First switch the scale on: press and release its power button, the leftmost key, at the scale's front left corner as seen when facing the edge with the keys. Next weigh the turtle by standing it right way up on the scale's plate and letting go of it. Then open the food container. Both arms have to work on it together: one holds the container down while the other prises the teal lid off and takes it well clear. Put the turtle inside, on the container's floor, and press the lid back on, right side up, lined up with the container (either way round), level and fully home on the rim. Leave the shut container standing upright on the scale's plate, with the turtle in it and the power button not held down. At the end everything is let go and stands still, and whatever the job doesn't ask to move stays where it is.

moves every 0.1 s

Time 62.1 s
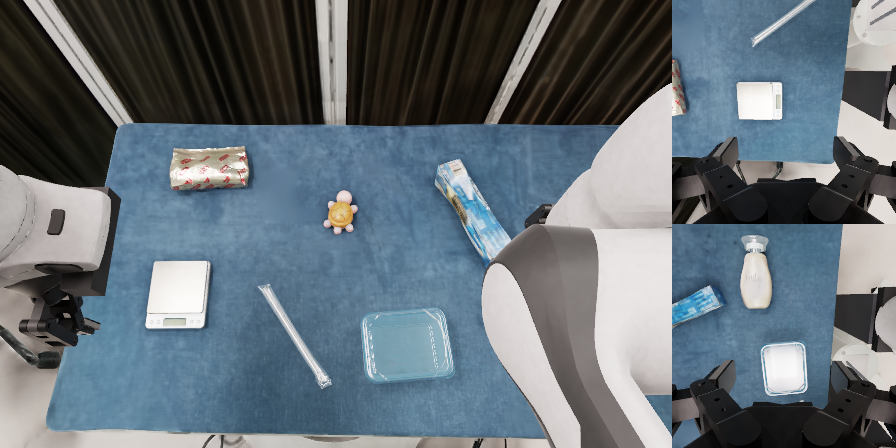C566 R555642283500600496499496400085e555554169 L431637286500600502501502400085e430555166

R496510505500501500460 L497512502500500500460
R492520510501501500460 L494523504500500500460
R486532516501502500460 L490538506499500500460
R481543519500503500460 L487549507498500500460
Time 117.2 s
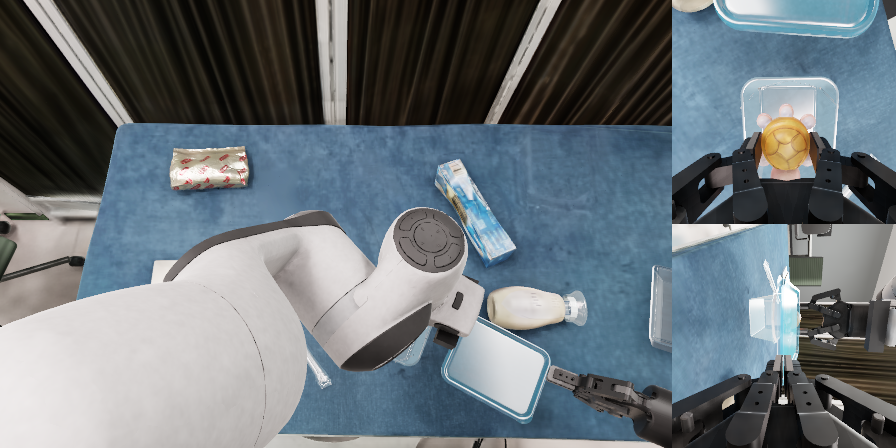C566 R577689267411517541485401508002e595566237 L522694289501600500458500409042e454556231

L498500498
L498501498
L498500498
L499500498
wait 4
L500508499
L500517497499499500490
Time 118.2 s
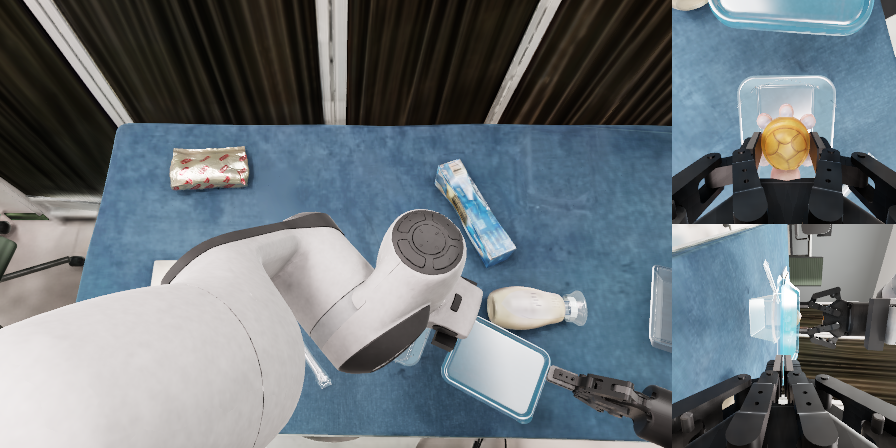C566 R577689267411517541485401508002e595566237 L521694289500600500458500409042e453556231

L500524498
L502531499
L504533502
L505533503
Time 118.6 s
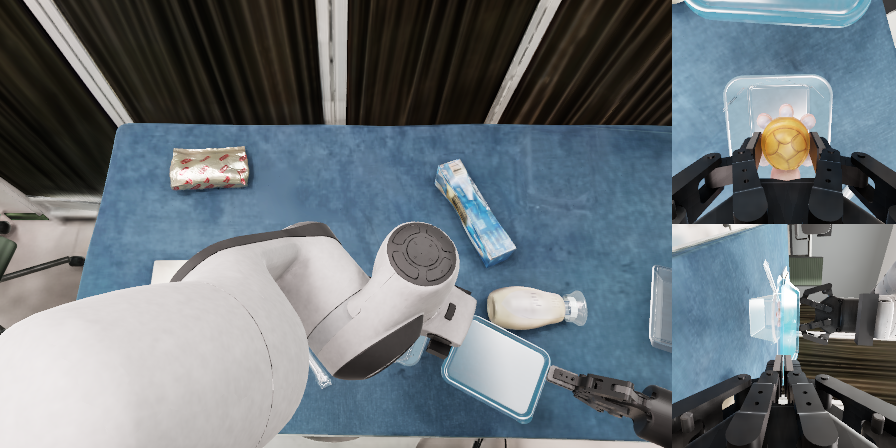C566 R577689267411517541485401508002e595566237 L520699287500600499457499410042e455557233

L505530505
L505526505
L506523506
L507522506
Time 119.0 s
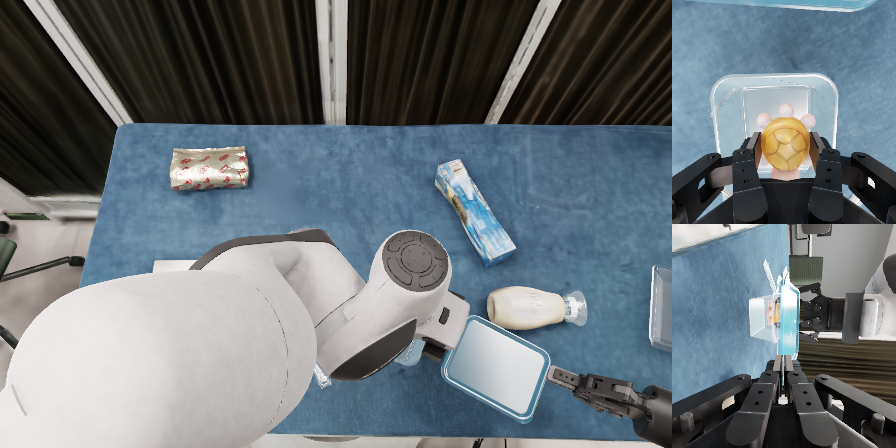C566 R577689267411517541485401508002e595566237 L519705287500600499457499410042e457559237

L507518506
L508514506
L508512506501498500514
L508510506501498500509
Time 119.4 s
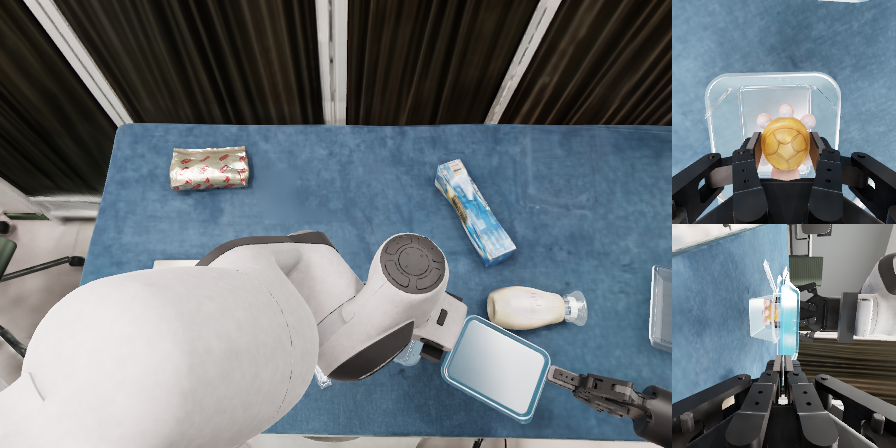C566 R577689267411517541485401508002e595566237 L519707287500600499457499410044e457560238

L508509506501498500509
L508509506500498500506
L507509505
L506508504
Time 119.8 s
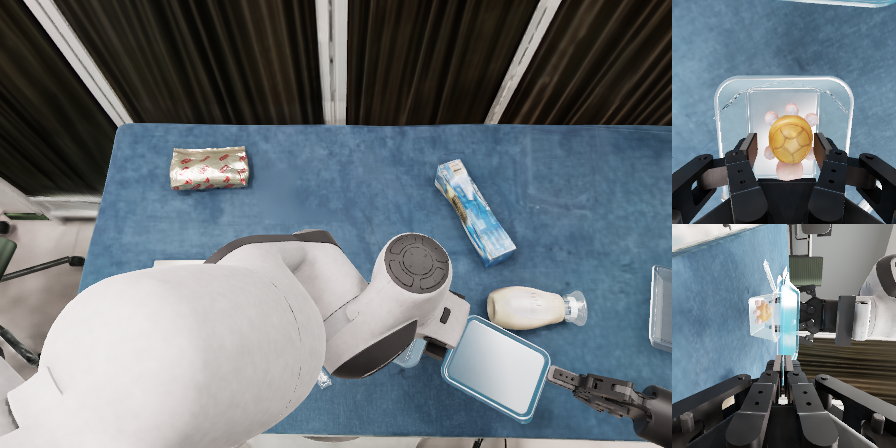C566 R577689267411517541485401508002e595566237 L520708288500600499458499409051e459561239

L503505502
L501502501
hold
L499497500
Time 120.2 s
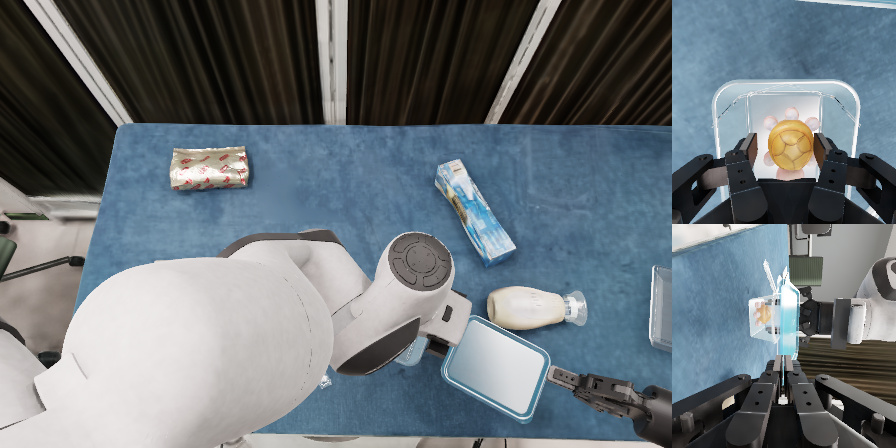C566 R577689267411517541485401508002e595566237 L521710288500600499459499409051e460563240

L499497500
L499497500
L499489500
L499481500
L498470499
L497460498
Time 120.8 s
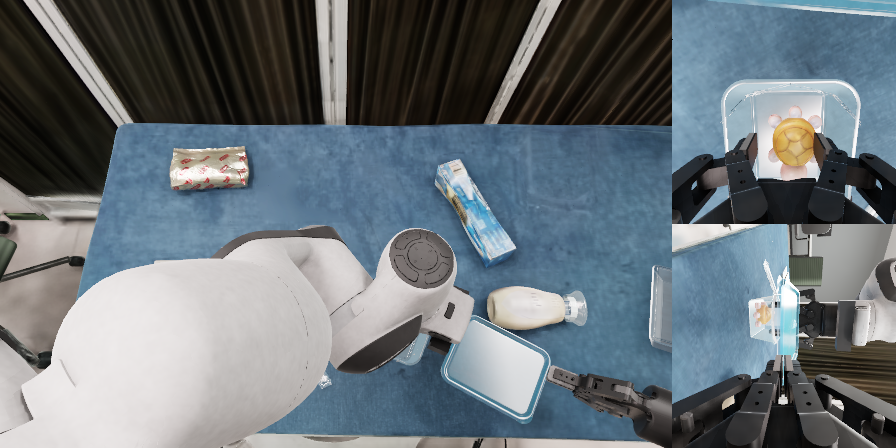C566 R577689267411517541485401508002e595566237 L522707290501600500459500409051e459561239

L493451497499500501460
L490445496499500500460
L488449495498500500460
R489501507500500499498 L482451496498501500464
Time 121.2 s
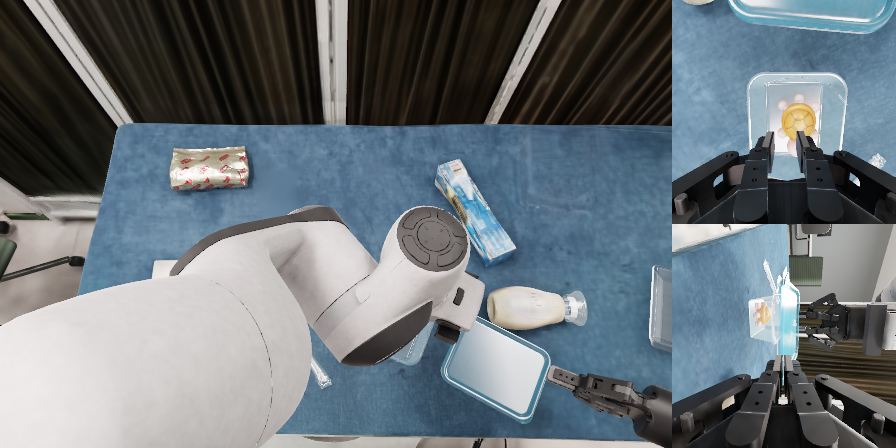C566 R577689267411517541485401508002e595566237 L521693292500600502460502408016e454556232

R478502515499499498498 L477454496497502500479
R466503522499498497498 L477464495497502499490
R457502527499497496498 L480472493497502499500
R457501526499496496498 L484481490497501499500
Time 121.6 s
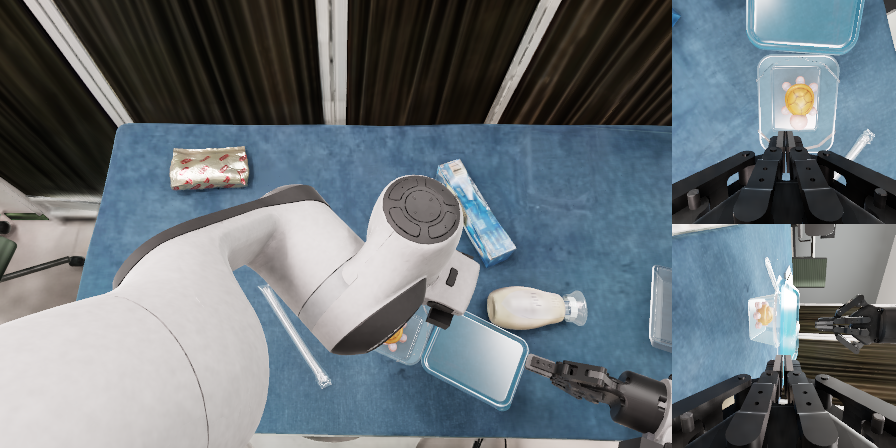C566 R569691273410519539483402508002e591565239 L517682295499600502460502409001e449552225

R457500525499497495498 L489489487496501499500
R458499524499497495498 L492495486496501499499
R462499521499498495498 L494497486496502499499
R462499520499498496498 L494498487496502499499
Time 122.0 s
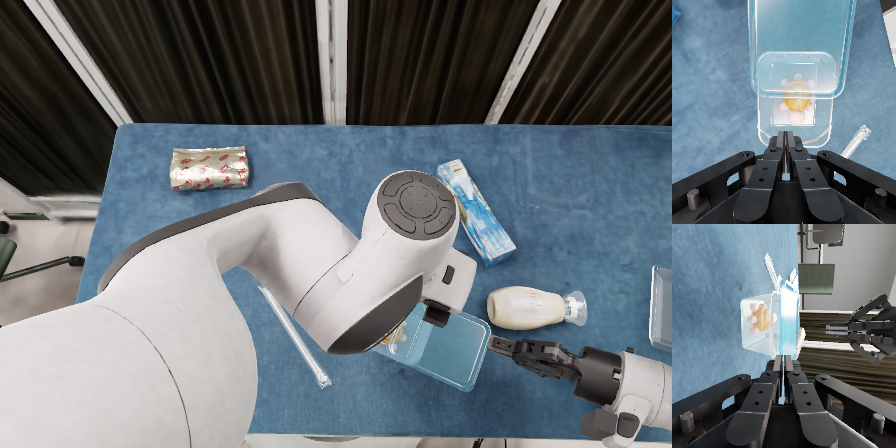C566 R556692280409523535478403509002e584563241 L516681294499600502460502408001e448552224

R464499518499498496498 L494498487496502499499
R468499516499499496498 L494497488497502499499
R478499511 L494497490
R482499509 L495496493
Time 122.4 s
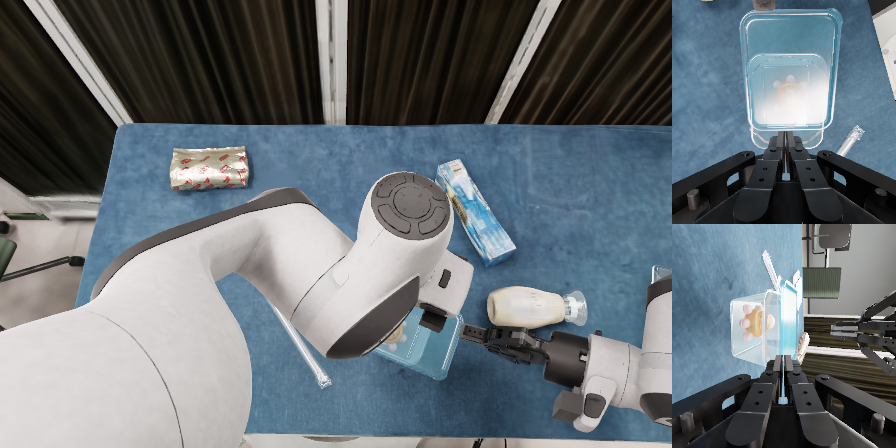C566 R547693284409527533475404510002e579561242 L515681292500600500459500409001e447551223

R485499508 L497497496
R486499508 L499498499
R486499507
R489499505 L502501501
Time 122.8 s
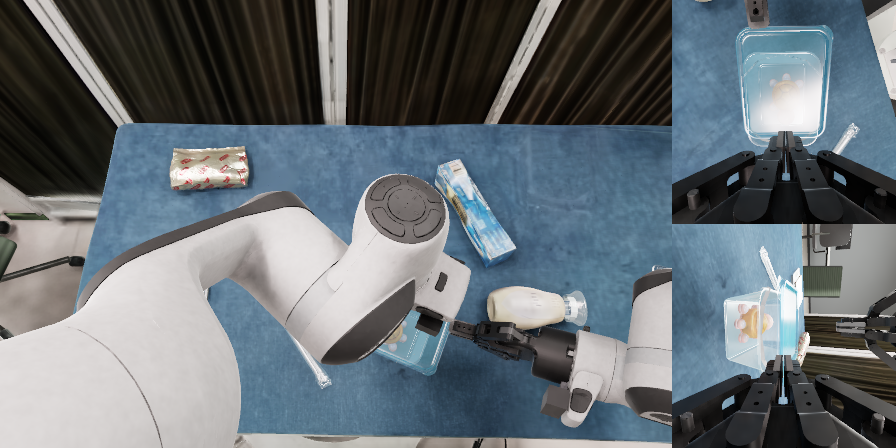C566 R544694286410527533475404510002e578561243 L514680291500600500458500409001e446551221

R490499505 L502502501
R491499505 L502502501
R490500506 L502502501
R489500506 L502502501
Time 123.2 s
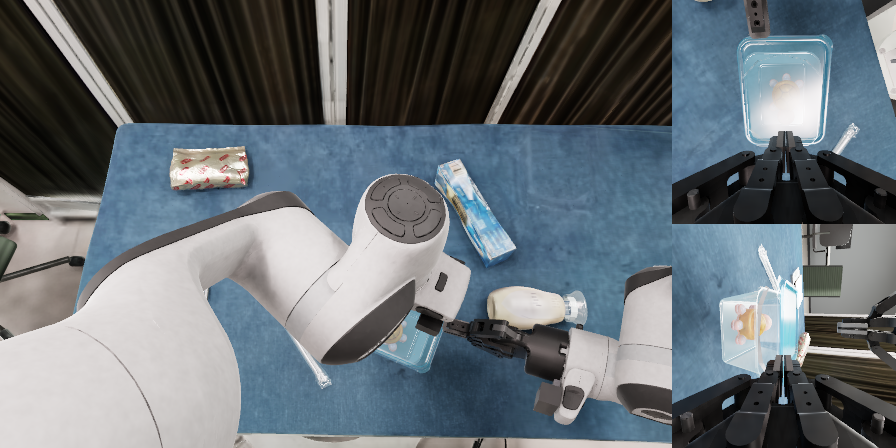C566 R542694286410527533475404511002e577561243 L514680291500600500458500409001e446551221

R490500505 L502502501
R493500503 L502502501
R496500502 L502502501
R497499502 L502502501
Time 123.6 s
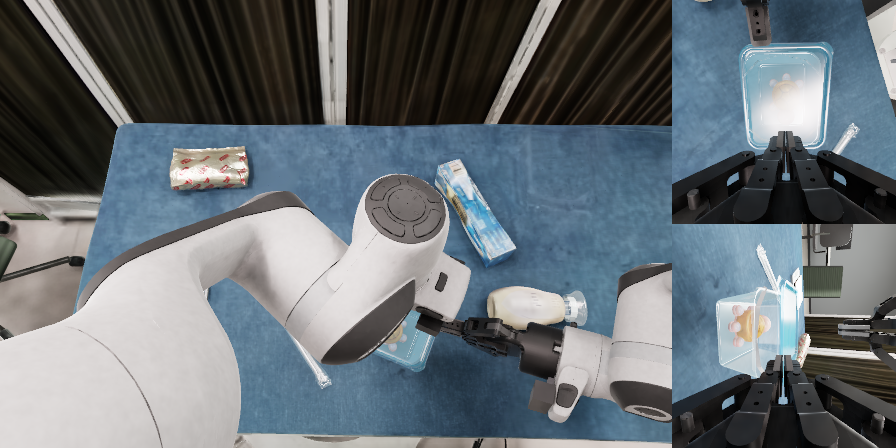C566 R540694287410527533475404511002e576561244 L514680291500600500458500409001e446551221

R498499502 L502502501
R498499503 L502502501
R498499502 L502501501
R498499501 L502501502
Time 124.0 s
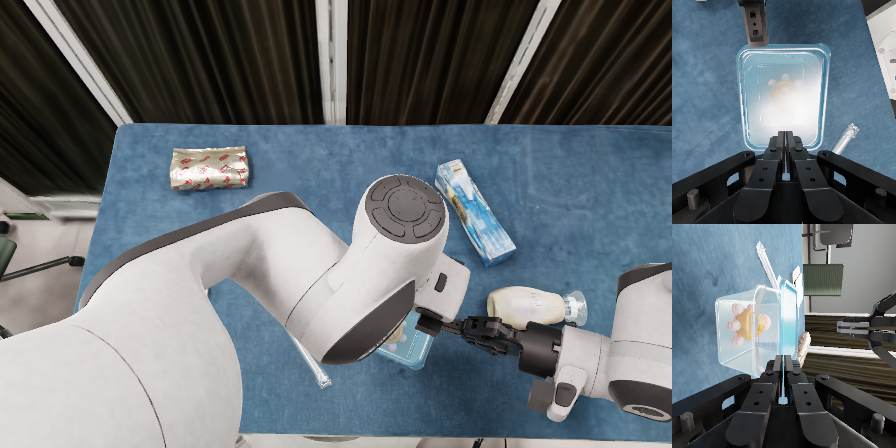C566 R540694288410527534475404511002e576561244 L514680291500600499458499409001e446551222

L502500502
L502500502
L502499501
L501500501
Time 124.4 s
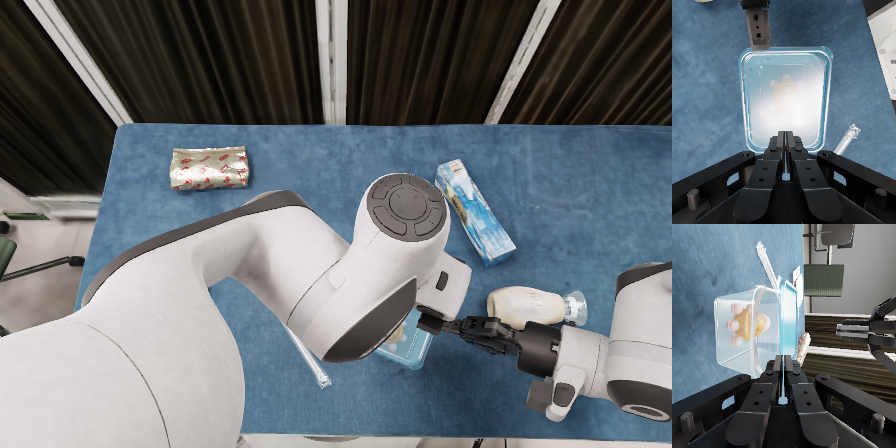C566 R539694288410527534474404510002e576561244 L514680291500600499458499409001e446551222

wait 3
R499504501
R497508502
R498512502
R498516501
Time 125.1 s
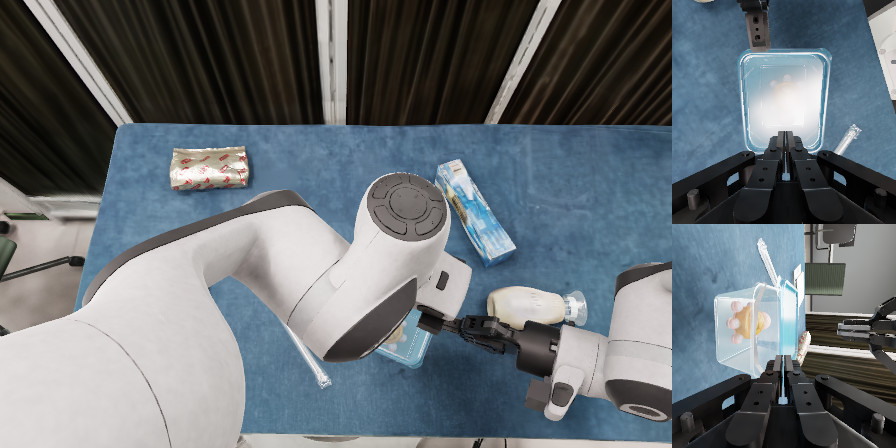C566 R539694288410528535474404509002e576561244 L515680291500600499458499409001e446551222

R501519499
R503521498
R503521499 L502510500
R504521501 L503521500
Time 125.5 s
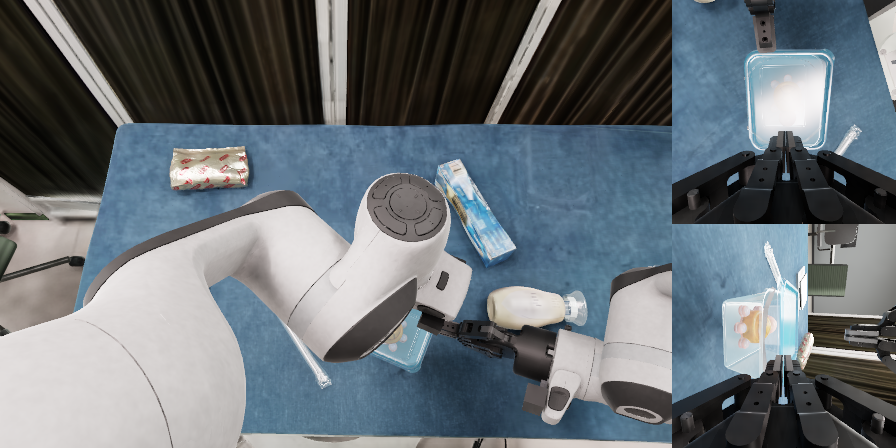C566 R539696287411528534473404509002e576562245 L515680291500600499458500409001e447551222

R505520503 L505533499
R505520503 L505541499
R504518503 L503541499
R504516502 L501537500
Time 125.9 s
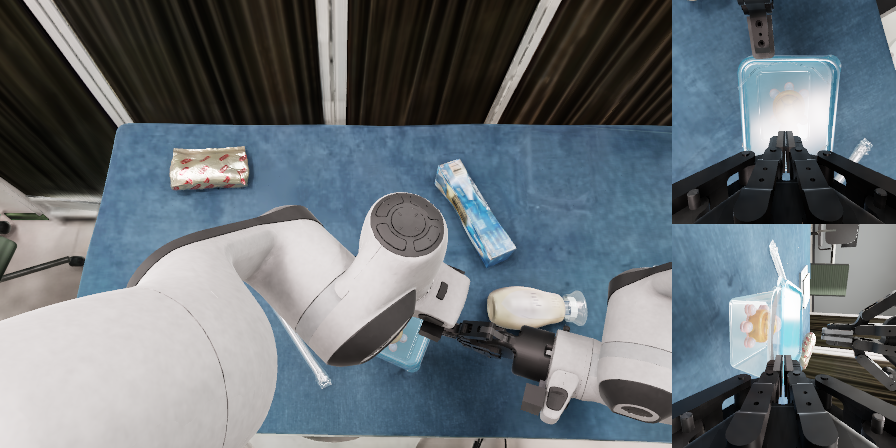C566 R539699287411529535473404509002e577563247 L517692290501600498458499409001e451554229

R504514502 L500528502
R503513502 L498520503
R503512502 L498514505
R503512502 L498510505
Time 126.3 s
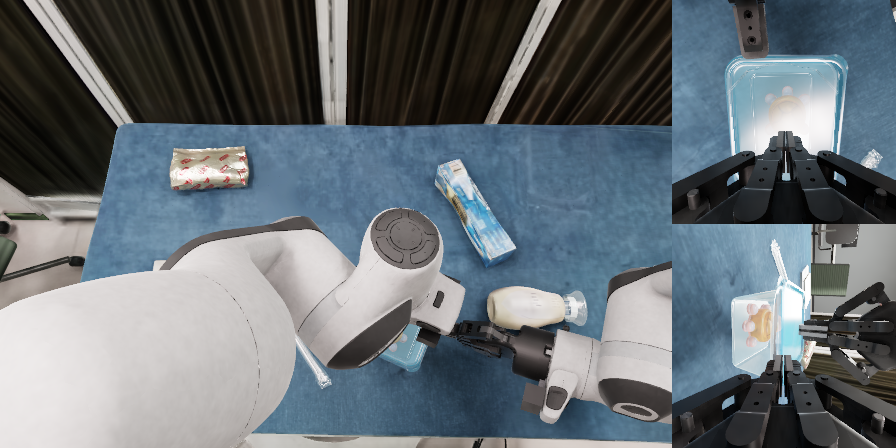C566 R539699288411529535473404509002e578564248 L517699290501600498458499409001e453557234

R503511501 L498509505
R502510499 L497511504
R501506498 L498509504
R501503498 L498506504
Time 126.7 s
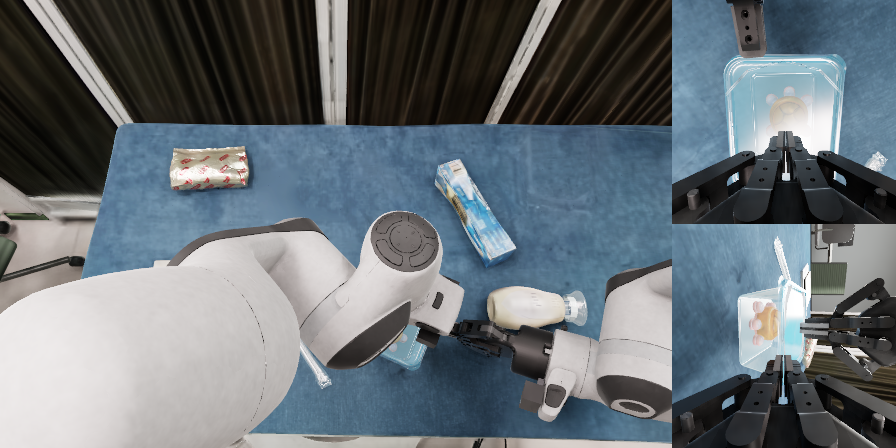C566 R540702288410527535475404510002e579567251 L517700290501600498458499409001e454558235

R500501498 L497505504
R500500498500500498515 L497505504
R500499498500500498515 L497505504
R498500500500502498514 L497505504
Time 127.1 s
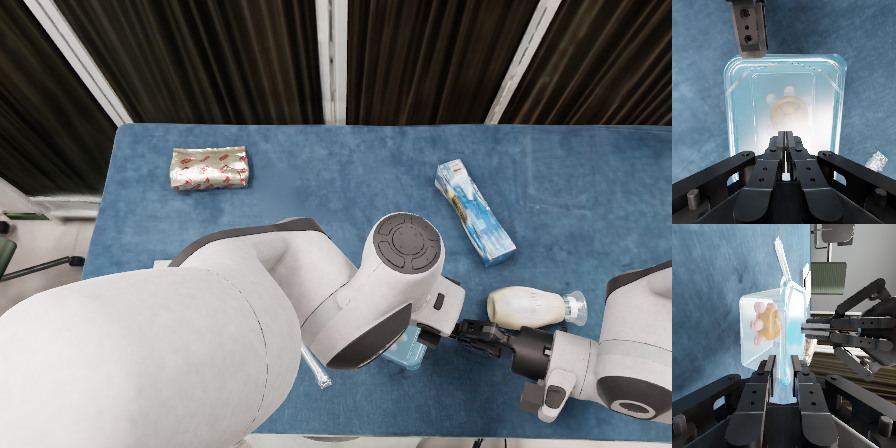C566 R540702288410527535475404510014e580567251 L517700290501600499458499409001e454558235

R495499502500505499500 L497505503
R493499503500507499500 L497505503
R492498501500506499500 L497505503
R492496498500503499500 L497505503
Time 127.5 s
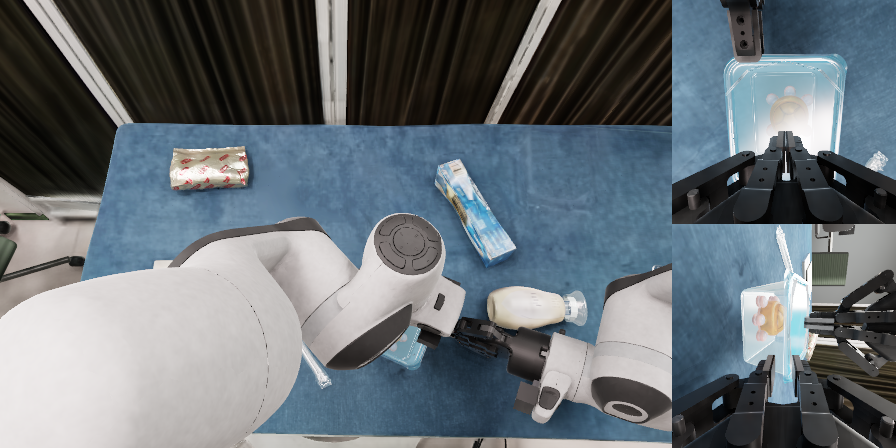C566 R540703289412527539476404511017e580568252 L517700290501600499458500409001e454558235

R493495498 L497505503
R494495497 L498505503
R494495497499501499483 L498505503
R495495497499501499483 L498505503
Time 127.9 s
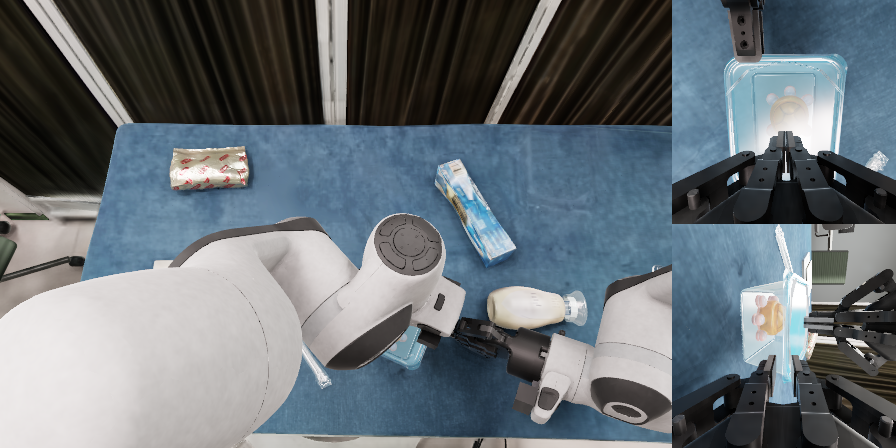C566 R539703289412526540476403511011e580568252 L517700290500600500458500409001e454558235

R495495497499501499485 L498505503
R496499496499500498493 L498505502
R496499496499500498493 L498505502
R496499496499500498493 L498505502
R496499496 L498505502
R496499496 L498505502
R496499496 L498505502
R496499496 L498505502
R496499496 L498505502
R496499496 L498505502
R496499496 L498505502
R496499496 L498505502
R496499496 L498505502
R496499496 L495492503
R496499496 L493479504
R496499496 L486465507
R497499496 L479453510
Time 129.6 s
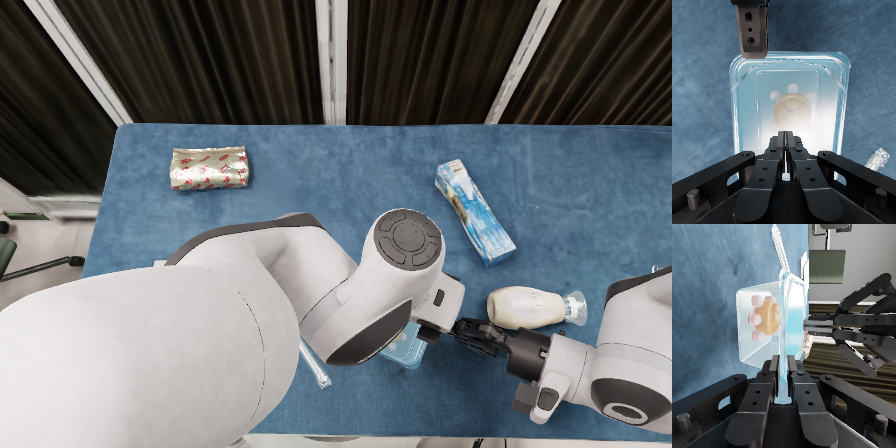C566 R539702290412525541477403510007e580568252 L517698292500600500459500409001e453557234

R497499496 L475446509
R497492496 L470444509
R497484496 L466447509
R497477496 L463451509
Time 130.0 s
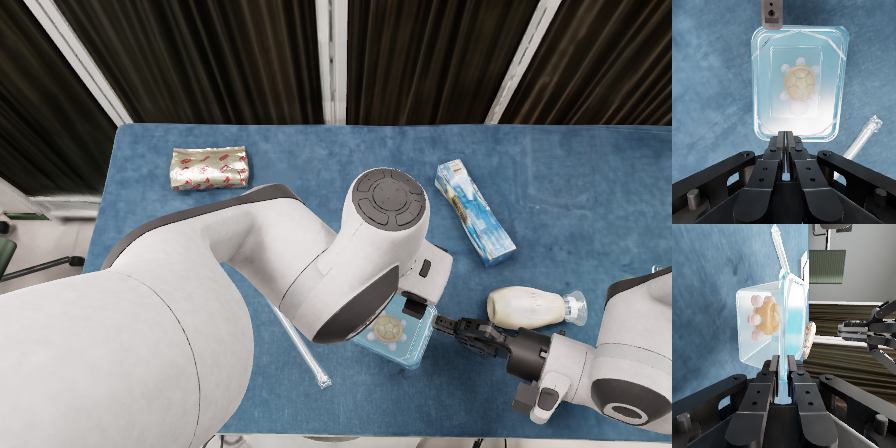C566 R539702289412526541477403510007e580567251 L510686299499600501459501409001e448553228

R496470497 L461459512
R495462498 L460464514
R494457499 L460468516
R494462498 L471475508497501499499
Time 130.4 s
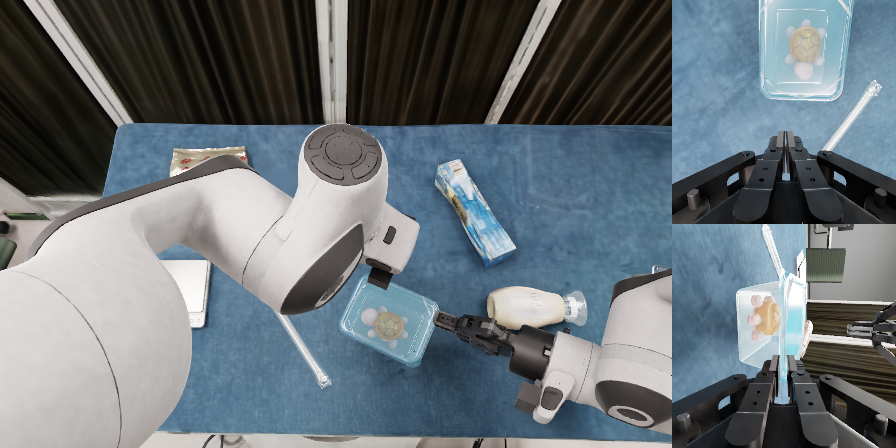C566 R539697290413526541476403510007e577563247 L499678306499600501459501409001e443551224

R485466500 L473474509497501498499
R477471501497498499493 L473472511497502498499
R469474504497498500493 L469469515498502498499
R474478504497498500493 L475473510498502498499
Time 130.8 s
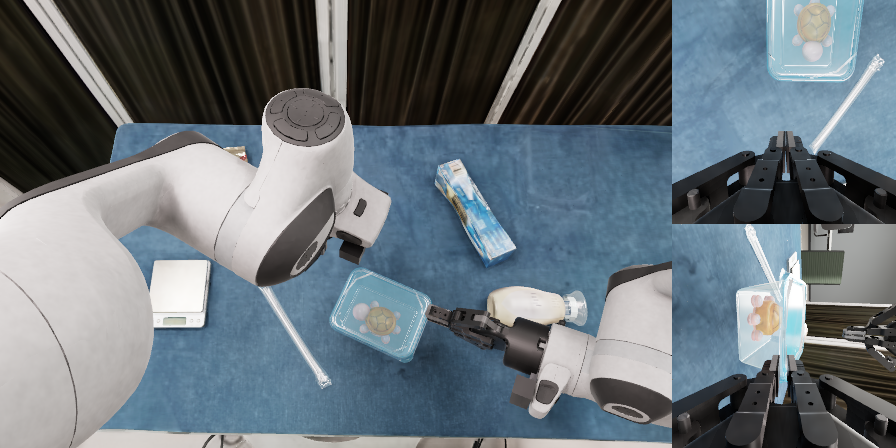C566 R534692291412527540475404510007e573559242 L490674313498600501459500409001e441550224

R471481506 L474472510498501498499
R469484508498499500493 L473471510498501498499
R465485510 L470469512498502498499
R458485511498498500493 L468468514498502497499
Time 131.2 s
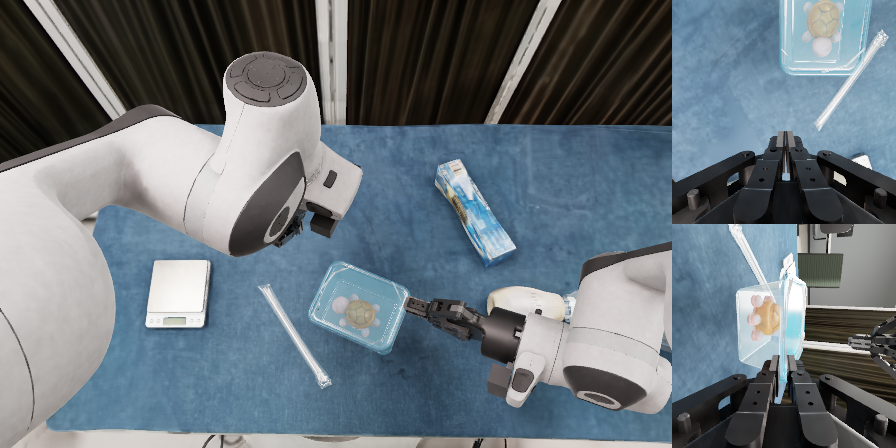C566 R525691294412526538475404509007e569558243 L482670319498600501459500409001e439550224

R454485512498497499493 L468468514498502497499
R460485511498498499493 L475472508498502497499
R460484513498498499493 L482475503498502497499
R460484515498498500493 L488478499498502497499
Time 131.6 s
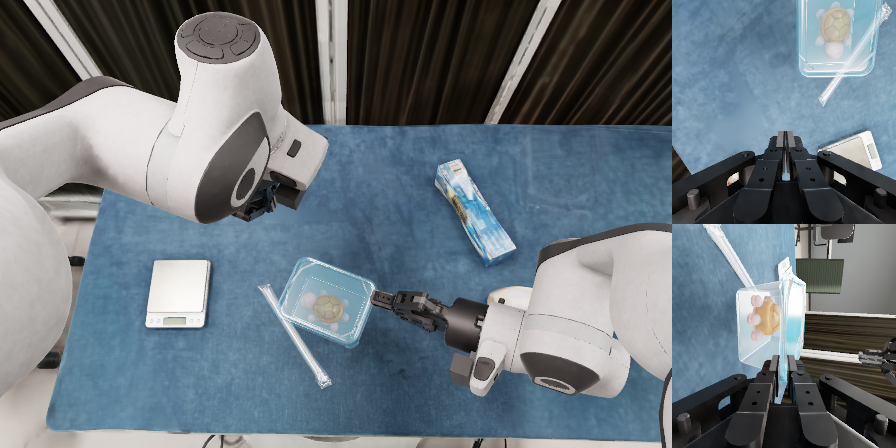C566 R513691297411527536474404509007e563558244 L473665326498600501459500409001e437550224

R465484514 L493480495498502497499
R462485515498498500493 L497483493498502497499
R460486515 L499485490498502497499
R464487514499498500493 L501486489498502497499
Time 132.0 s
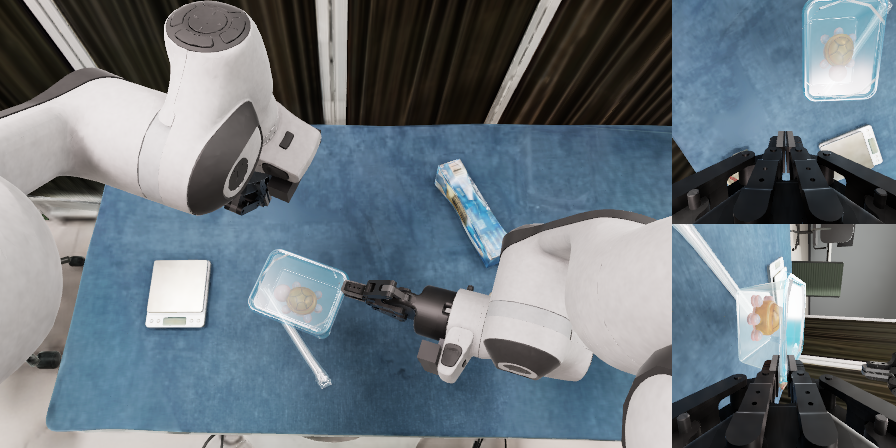C566 R501689301410527534474404508007e559558245 L471664327498600501459500409001e437550224

R461488513 L501487489497502497499
R459489514498498500493 L501487489497502497499
R463491513 L501487489498502497499
R460492512498498501493 L501487491499501497499
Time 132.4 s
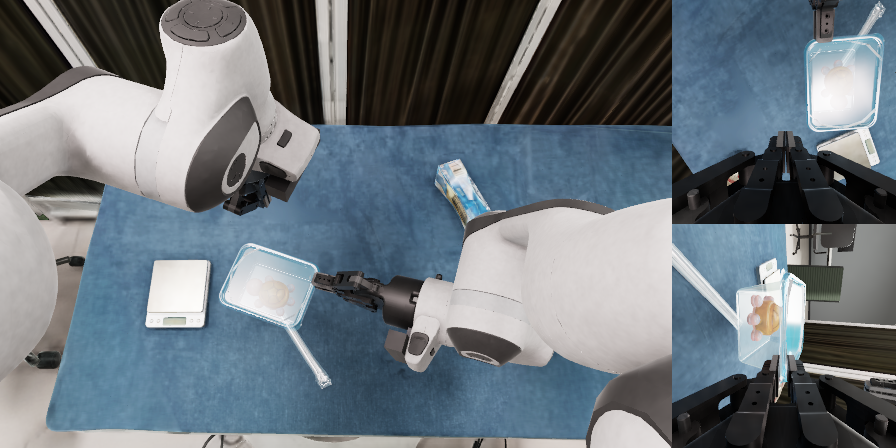C566 R490688304409528532473404507007e554558245 L472662326499600500458499409001e437550223

R457493513498498501493 L500490492
R462494512 L500495494
R459495513497498501493 L500500495
R457495513497498501493 L501504496
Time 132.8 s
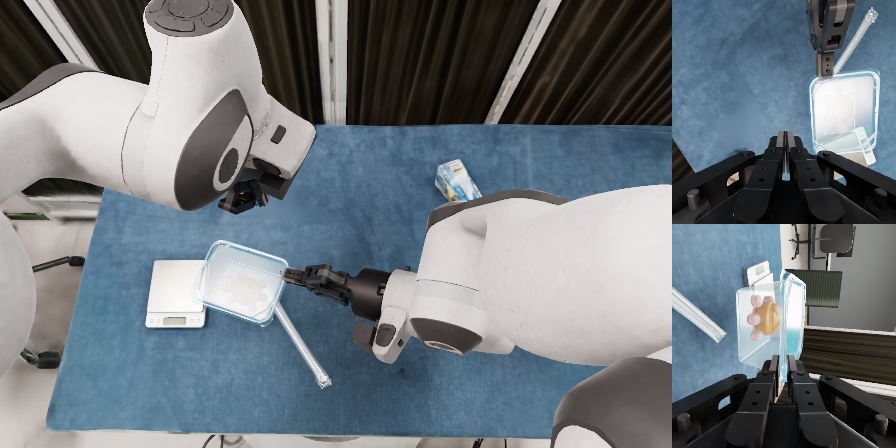C566 R478687306409527530473404507007e550559247 L472659325500600499458500409001e436549221

R461494512 L501505498
R458494512 L501504500
R456493512498499500493 L500502502
R461493511 L500500503
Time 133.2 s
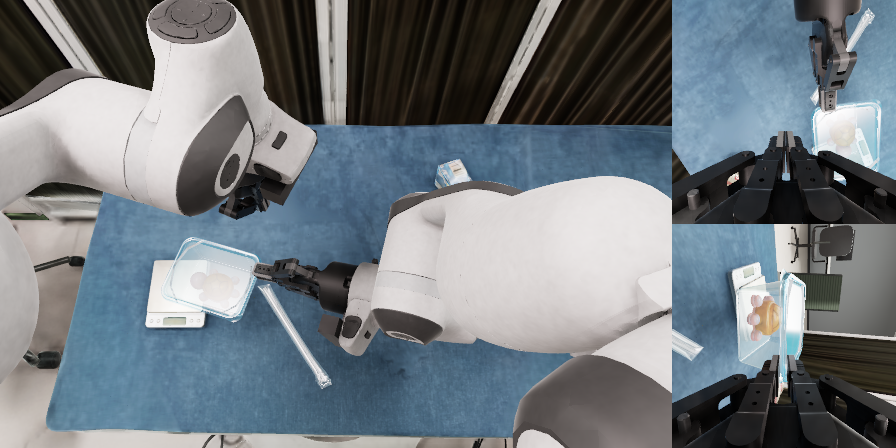C566 R466687308408528528473404506007e546561249 L472660324500600499458499409001e436549221

R459493510498498500493 L501500503
R460493510 L501500503
R462493510
R472493509
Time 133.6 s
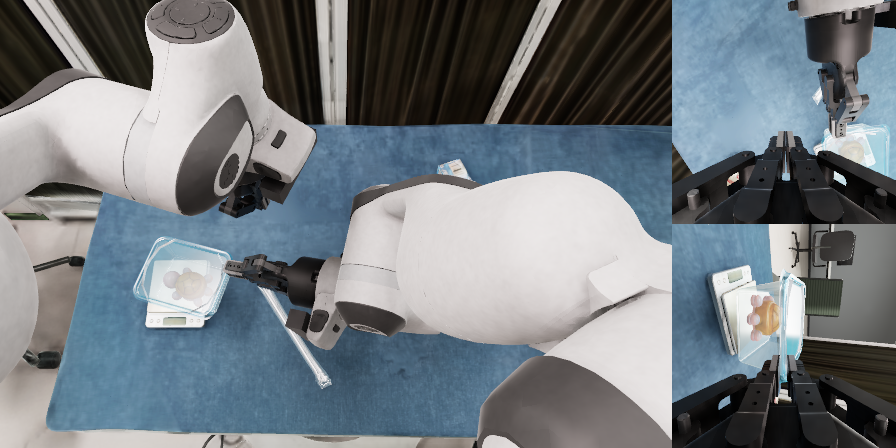C566 R455687309408528526473404506007e543563251 L472660324501600499458500409001e436549221

R476495508498500501493
R481496508
R482497509
R483497508499500501493
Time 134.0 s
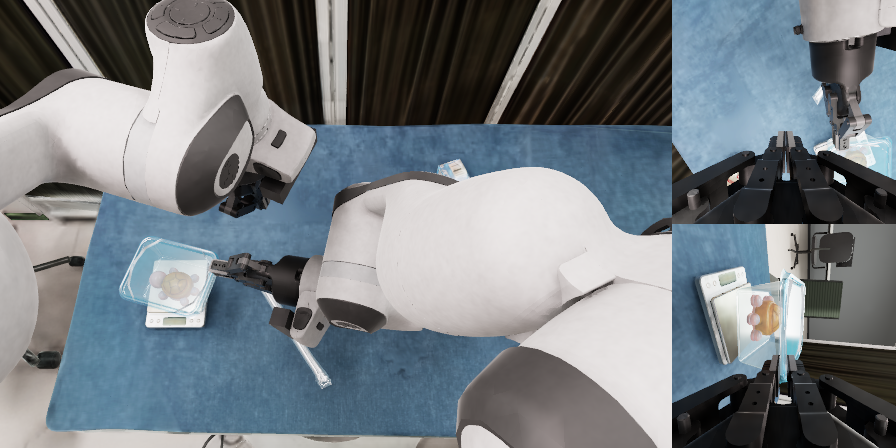C566 R450688309407528525473404507007e541565253 L472660324501600500458500409001e436549221

R486496507
R490497507
R494499506
R496501506
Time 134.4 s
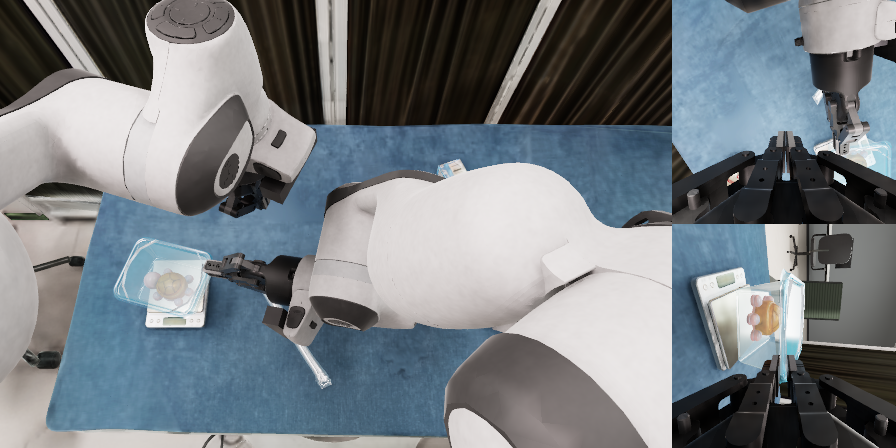C566 R447690309407527524474404507007e540567255 L472660324501600500458500409001e436549221

R497502506
R497501506
R497498506
R498495507
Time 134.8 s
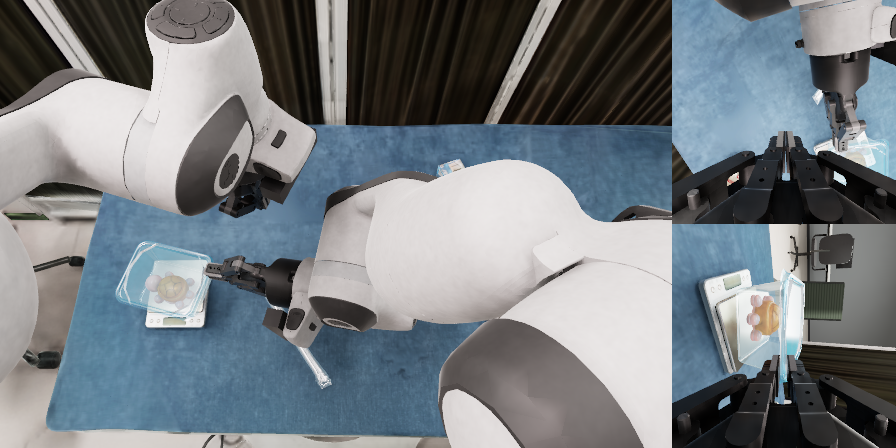C566 R447692309407528524473404508007e539569257 L472660324501600500458500409001e436549221

R498493507
R498491507
R498491507
R499492506
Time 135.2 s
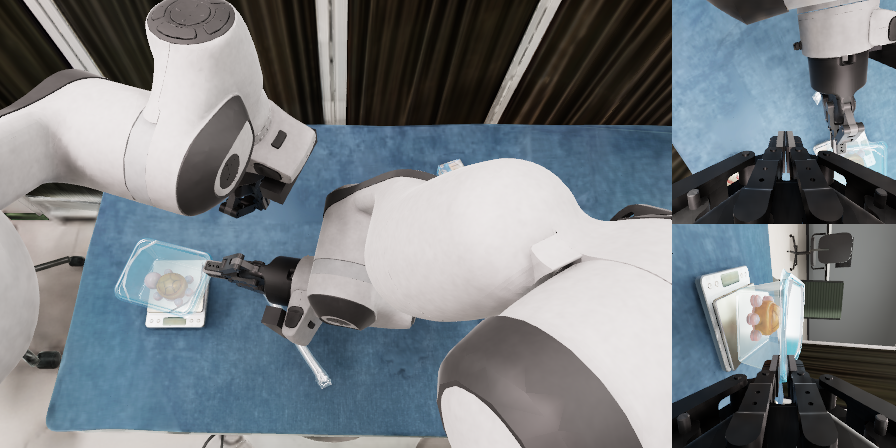C566 R446692310407527524474404508007e539569257 L472660324501600499458500409001e436549221

R500493503
R501495501
R502496499
R502497499
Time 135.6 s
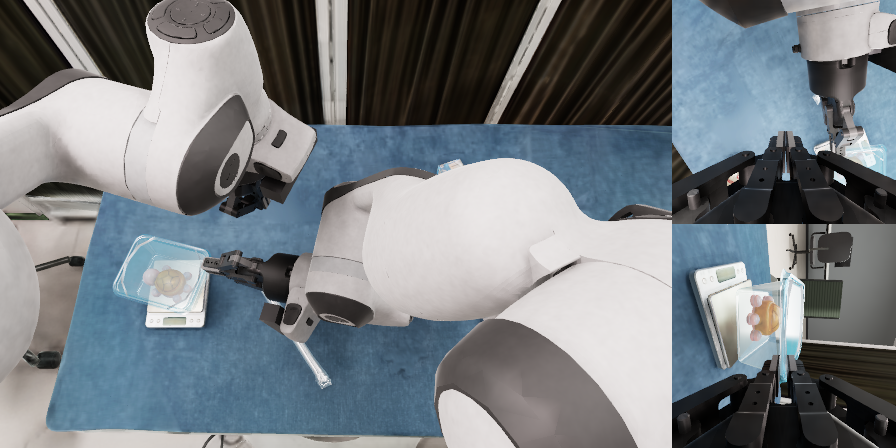C566 R446691311407527525474404507007e539569257 L472660324501600500458500409001e436549221

R502497498
R502498498
R502499497
R502499497
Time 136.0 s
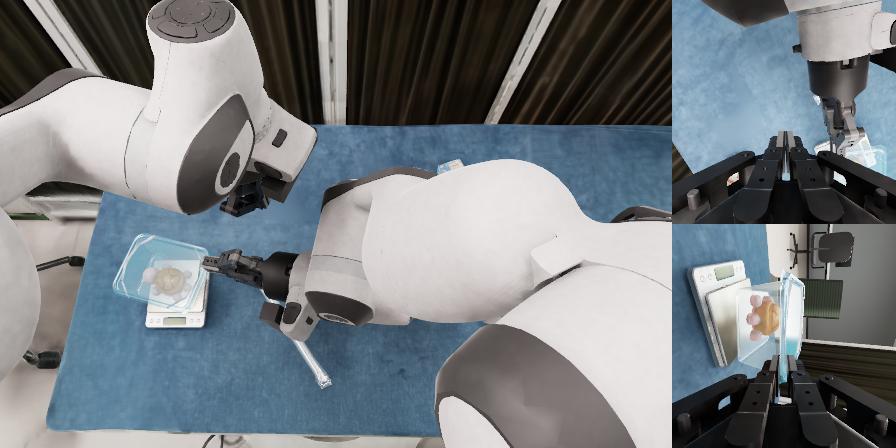C566 R446690312407527525473404506007e539568256 L472660325501600500458500409001e436549221

R502500497
R501500498
hold
hold
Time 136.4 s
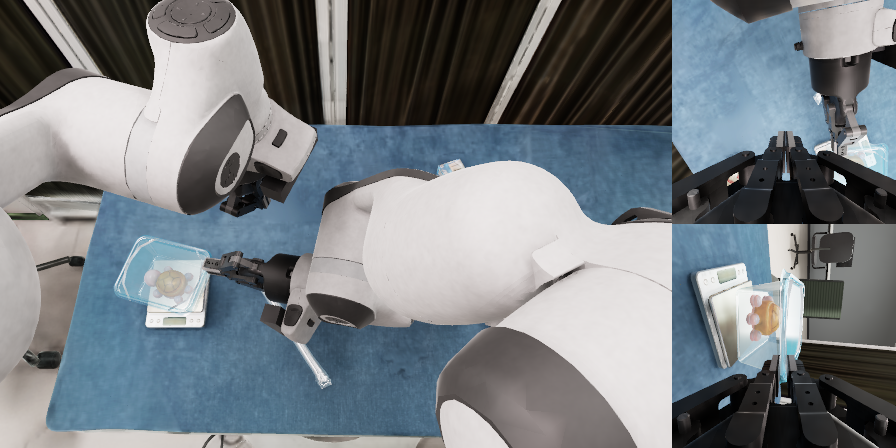C566 R447690311407528525473404507007e539568256 L472660325501600500458500409001e436549221

hold
hold
R498504501
R496509502
R495514503
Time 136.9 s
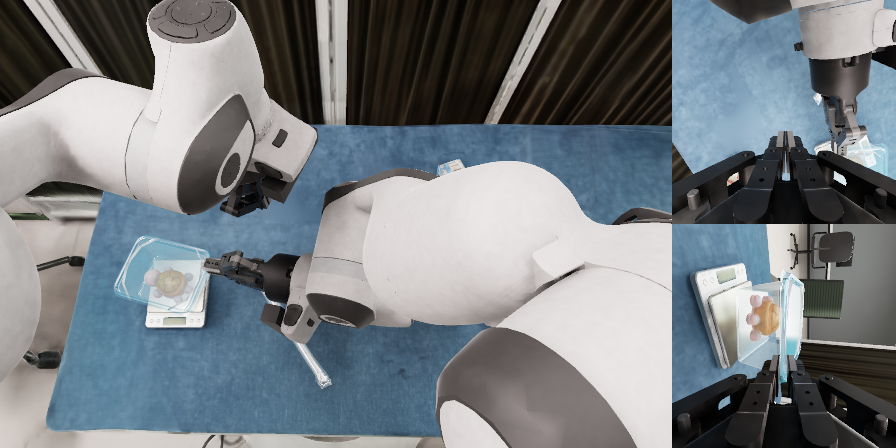C566 R447690311407528525473404507007e539568256 L472660324501600500458500409001e436549221

R493519503
R494522503
R494524504
R495524506
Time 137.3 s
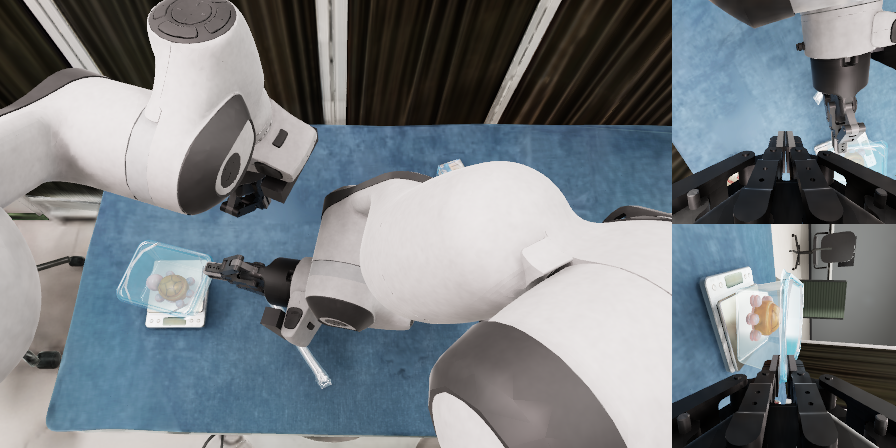C566 R447693310407529524473404509007e538569257 L472660324501600500458500409001e436549221

R496523507
R495518507
R494515506
R495513506
